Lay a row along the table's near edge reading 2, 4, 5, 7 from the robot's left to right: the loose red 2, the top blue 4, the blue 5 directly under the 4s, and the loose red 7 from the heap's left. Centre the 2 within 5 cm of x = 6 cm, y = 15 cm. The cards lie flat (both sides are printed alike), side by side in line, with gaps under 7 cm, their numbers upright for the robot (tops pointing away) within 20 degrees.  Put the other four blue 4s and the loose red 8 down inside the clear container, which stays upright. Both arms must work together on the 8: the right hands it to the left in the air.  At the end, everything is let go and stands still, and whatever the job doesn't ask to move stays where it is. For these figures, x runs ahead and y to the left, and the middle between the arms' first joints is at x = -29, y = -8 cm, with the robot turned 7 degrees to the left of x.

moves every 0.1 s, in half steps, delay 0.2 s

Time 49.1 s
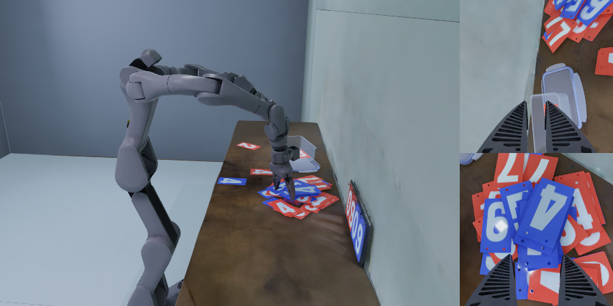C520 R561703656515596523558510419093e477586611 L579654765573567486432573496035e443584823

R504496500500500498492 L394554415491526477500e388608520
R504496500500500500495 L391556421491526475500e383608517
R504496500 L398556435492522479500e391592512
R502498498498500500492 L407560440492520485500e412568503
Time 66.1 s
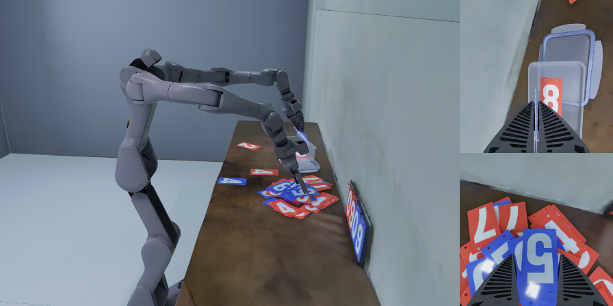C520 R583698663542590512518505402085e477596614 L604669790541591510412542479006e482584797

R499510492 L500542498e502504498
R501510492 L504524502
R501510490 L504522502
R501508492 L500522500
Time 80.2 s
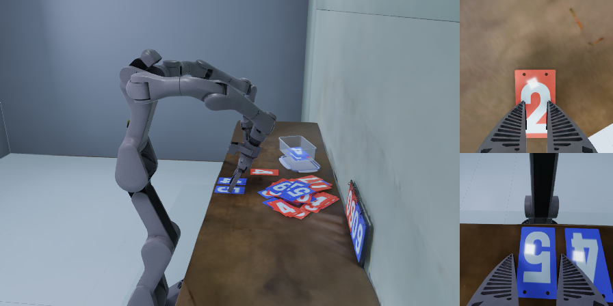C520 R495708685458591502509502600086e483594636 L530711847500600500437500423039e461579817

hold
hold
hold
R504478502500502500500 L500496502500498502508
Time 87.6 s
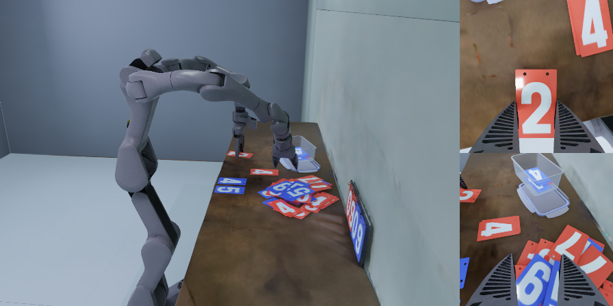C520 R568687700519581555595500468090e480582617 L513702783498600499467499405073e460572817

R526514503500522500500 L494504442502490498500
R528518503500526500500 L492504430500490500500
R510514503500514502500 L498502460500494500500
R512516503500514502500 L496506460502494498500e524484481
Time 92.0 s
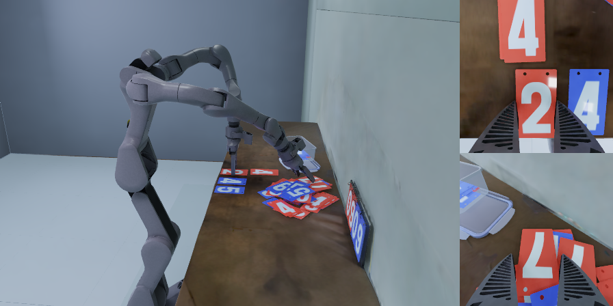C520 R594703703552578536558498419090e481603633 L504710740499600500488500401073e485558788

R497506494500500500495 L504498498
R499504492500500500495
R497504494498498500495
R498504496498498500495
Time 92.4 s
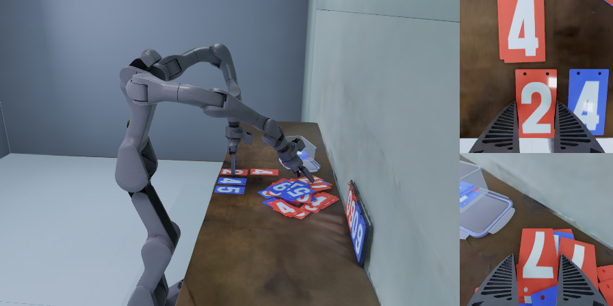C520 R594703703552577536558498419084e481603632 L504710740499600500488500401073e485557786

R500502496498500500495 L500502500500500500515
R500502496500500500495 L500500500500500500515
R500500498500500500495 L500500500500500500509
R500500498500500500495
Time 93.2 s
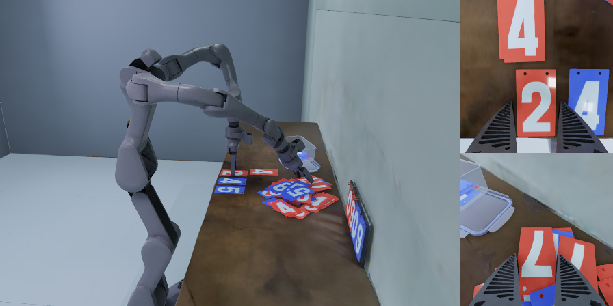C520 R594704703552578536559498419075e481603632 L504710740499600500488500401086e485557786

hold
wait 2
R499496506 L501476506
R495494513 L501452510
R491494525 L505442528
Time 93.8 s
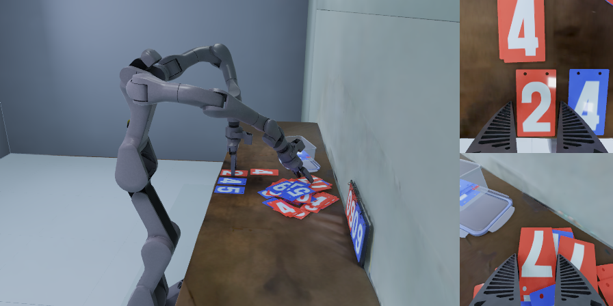C520 R594704703552578536559498419075e481603632 L504710740499600500488500401086e485557786

R488494536 L509442543
R488492538 L509450543
R490484533 L511452545
R491474529 L510450553
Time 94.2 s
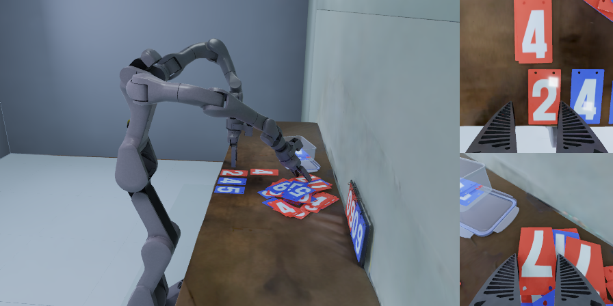C520 R592704707552578535559497419075e481602633 L504699746499600500489500401086e478550793

R491468529 L516448557e452470535
R490450519500498500500 L520442570e444474540
R487436509500494500500 L523432582
R481448494500486500500 L522440576
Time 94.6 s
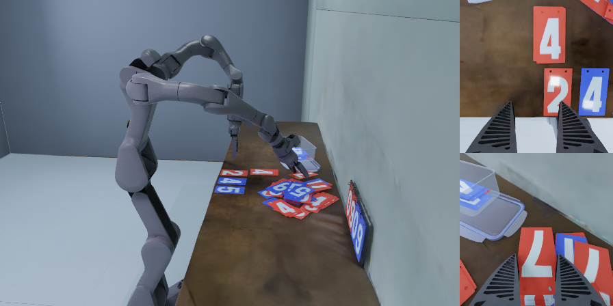C520 R589700712552578535559497419075e482600633 L505690757498600500489500401086e470546800

R474470485500478502500e495476454 L521452566
R471484475498476502500e493484454 L517460565
R461488470500472502500 L515464567
R452488467500466502500 L515466567
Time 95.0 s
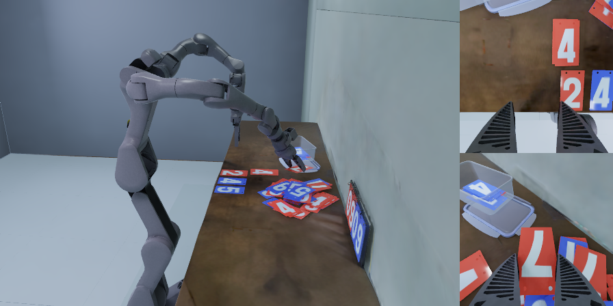C520 R583693712546579541569497428075e482593626 L509680772499600500489500401086e459544808

R475486477500482500500 L508478537
R484484484500480500500 L503490512
R472488483498468500500
R471486475498466500500
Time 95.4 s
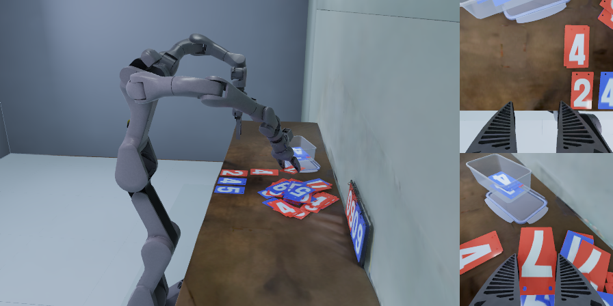C520 R574692707536580548582499442075e480589618 L511675782499600500489500401086e454544811

R467484477498464500500
R465486474498464500500
R463486472500464500500e492506483
R458488468498462500500e492508481
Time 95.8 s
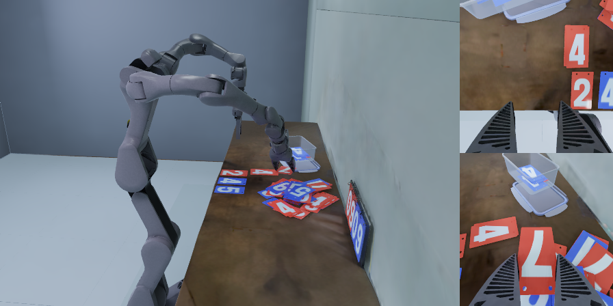C520 R565691703521581554594499466075e479587615 L511675782499600500489500401086e454544811

R452494469498464500500
R448494469500464500500
R446494466498464500500
R444492464498464500500
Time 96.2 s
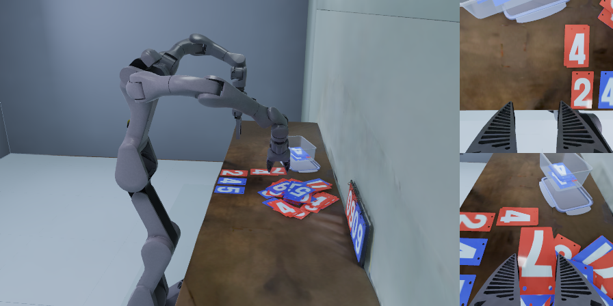C520 R554690696505583556600499493075e478587612 L511675782499600500488500401086e454544811

R444490464498464500500
R469492475500478498500
R467492477500478498500
R448494467498470500500
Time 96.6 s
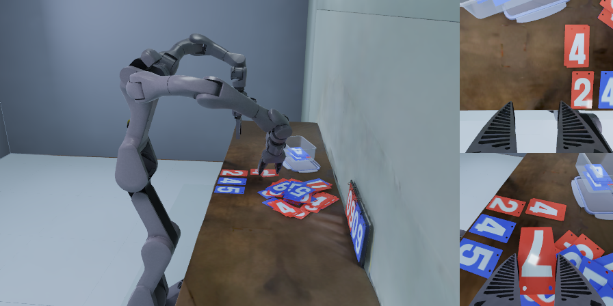C520 R542689689490584554598500518075e476587609 L511675782499600500488500401086e454544811

R461494474498478498500
R463492474500480498500
R450490467500472498500e490496481
R454494469498476498500
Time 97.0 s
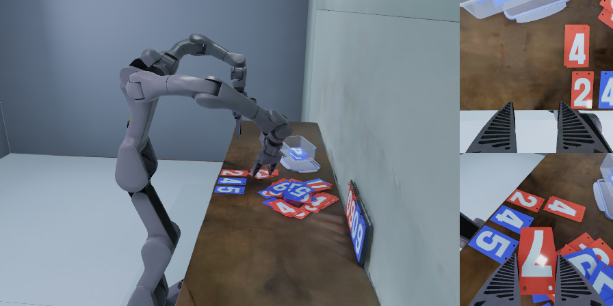C520 R532689683481584550594500534075e475586607 L511675782499600500488500401086e454544811

R455492475500476498500
R444494468500470498500
R455496473498476500500
R455496473498474500500
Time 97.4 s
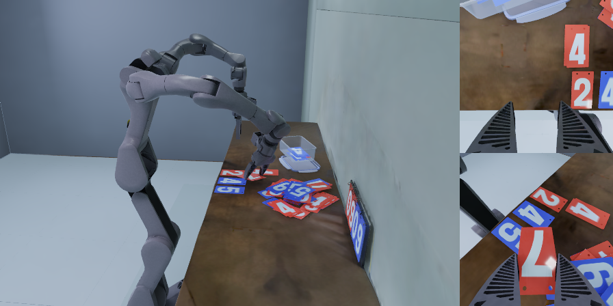C520 R521689676473585545586500552075e474585604 L511675782499600500488500401086e454544811

R446500466498466498500
R465500478500478498500
R470500481500478498500
R457506472498466498500e505486508
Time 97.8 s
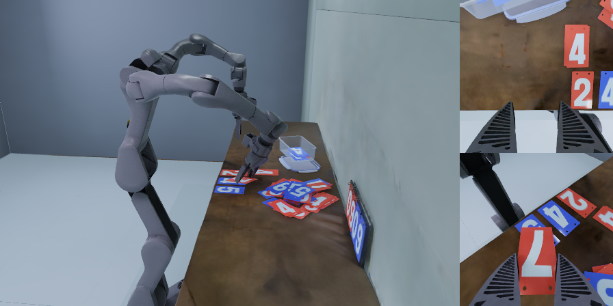C520 R511689670465586537575501567075e473584602 L511675782499600500488500401086e454544811

R455510473498460498500e510488517
R466508482500460496500
R470512485500462496500
R472518487500464496500
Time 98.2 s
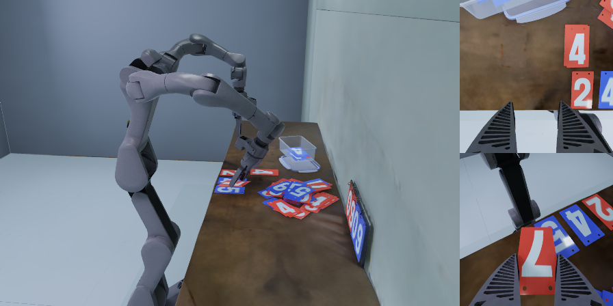C520 R502691663458587526556502583075e474583604 L511675782499600500488500401086e454544811

R484512498502478498500
R488512503502478500500e515498529
R490516501500474498500e518500538
R492512505500474498500
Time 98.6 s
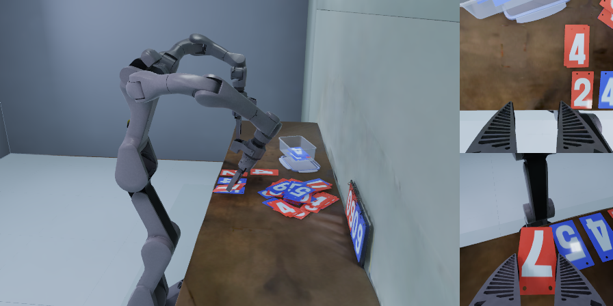C520 R497695659456588516537502593075e476584607 L511675782499600500488500401086e454544811

R496512502500482498500
R497512506502486500500
R497510508502488500500
R496512504500488500500e508504521
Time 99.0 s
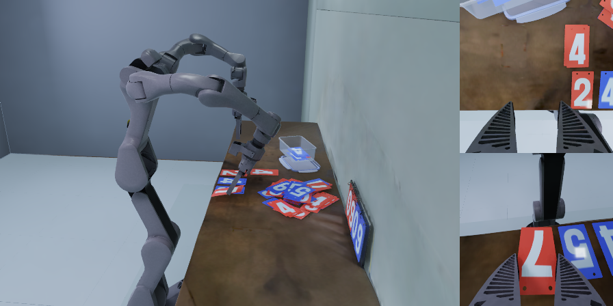C520 R495697658455589509523502597075e478586613 L511675782499600500488500401086e454544811

R497510506502488500500e508504521
R499510506502488500500
R498508504500492500500
R497504508
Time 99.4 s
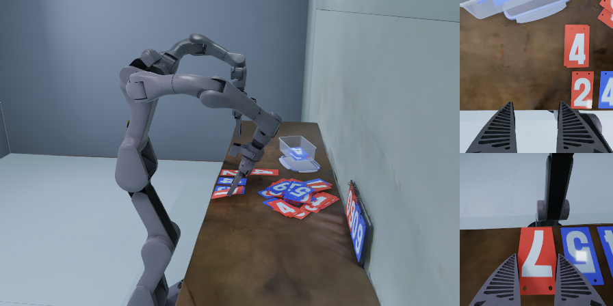C520 R495700657455589505514502599075e480587616 L511675782499600500488500401086e454544811

R499500506
R501500506
R501500506
R499500508
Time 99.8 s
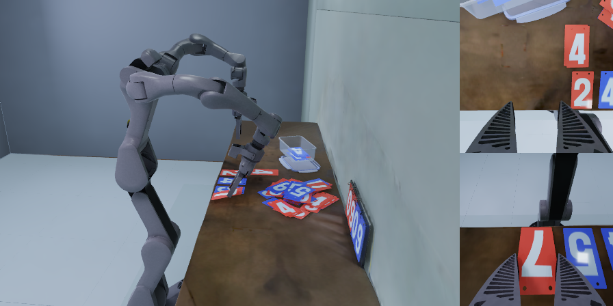C520 R495700657455589503512502599075e480588617 L511675782499600500488500401086e454544811

R499500506
hold
hold
hold
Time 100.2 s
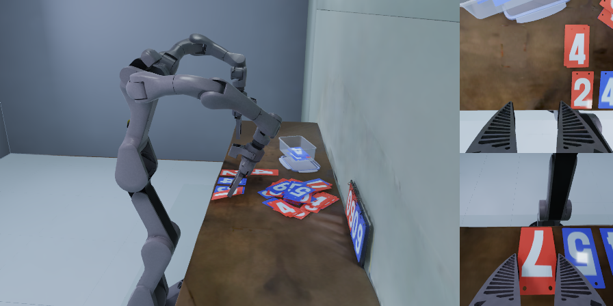C520 R495700658455589504512502599075e480589618 L511675782499600500488500401086e454544811

R500512500
R498520500502502498500
R498522500
R502512500
R502512500
R502512500
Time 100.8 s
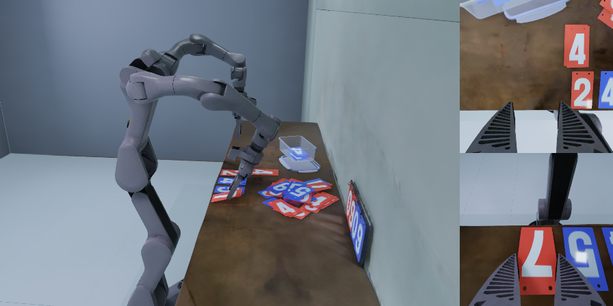C520 R494704658455589505512501599075e480590617 L511675782499600500488500401086e454544811

R502514500
R502512500
R500508500
R500508498
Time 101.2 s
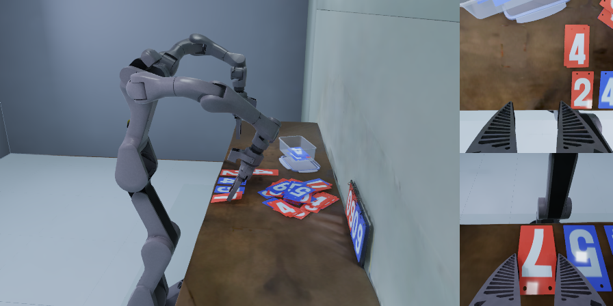C520 R494706658455589505513501599075e480592618 L511675782499600500488500401086e454544811

R502510498
R502508500
R500504500500502500514
R500502500500502500513
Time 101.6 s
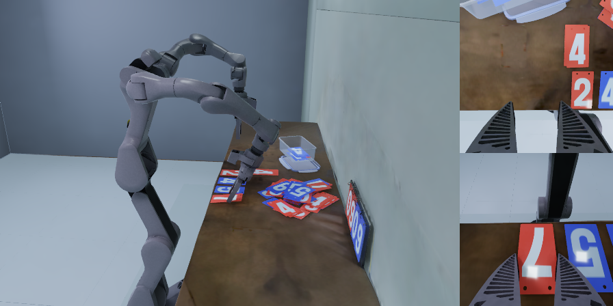C520 R494708658455589505513501599075e479593618 L511675782499600500488500401086e454544811

R502500498500502500508
hold
hold
hold
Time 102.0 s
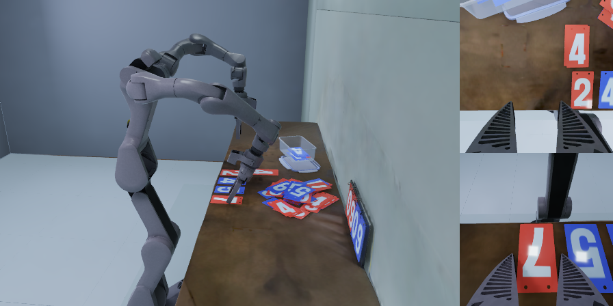C520 R494708658455589505513501599086e479593618 L511675782499600500488500401086e454544811

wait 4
R500486500
R500470500
R506452499
R506444497
R508444497
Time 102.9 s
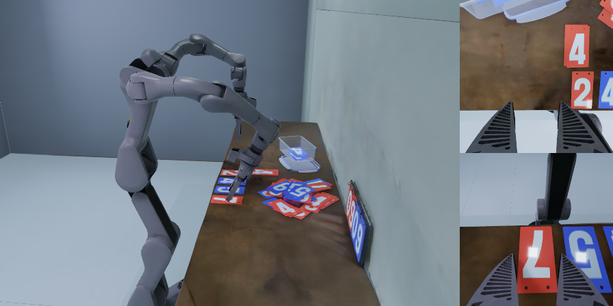C520 R494704659454589506514501599086e479591617 L511675782499600500488500401086e454544811

R508446499
R506468499
R506488497
R504496498
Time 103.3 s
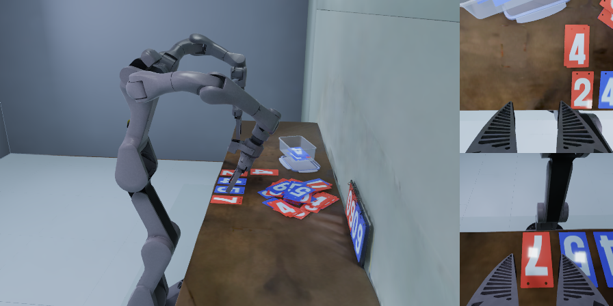C520 R494695659455589506514501599086e479583615 L511675782499600500488500401086e454544811

R504498500
R504498500
R504498500
R504498500
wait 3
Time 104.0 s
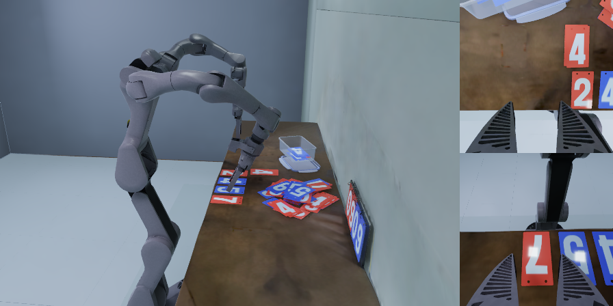C520 R494694658455589506514501599086e479582615 L511675782499600500488500401086e454544811

hold
hold
hold
hold
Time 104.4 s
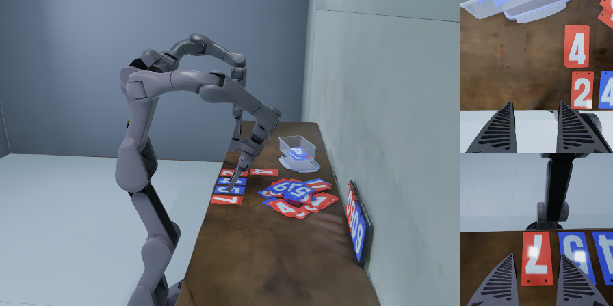C520 R494694658455589505514501599086e479582615 L511675782499600500488500401086e454544811

hold
hold
hold
hold
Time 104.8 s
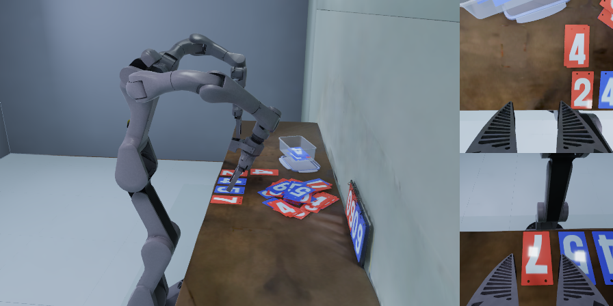C520 R495694658455589505514501599086e479582615 L511675782499600500488500401086e454544811

hold
hold
hold
hold
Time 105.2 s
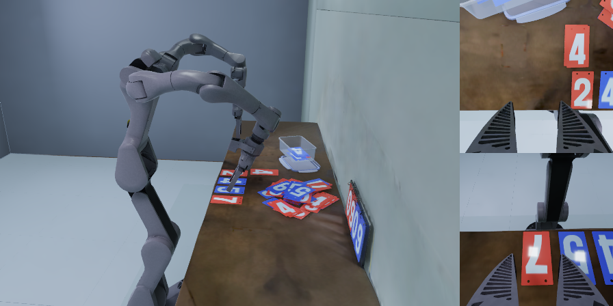C520 R495694658455589505514501599086e479582615 L511675782499600500488500401086e454544811

done
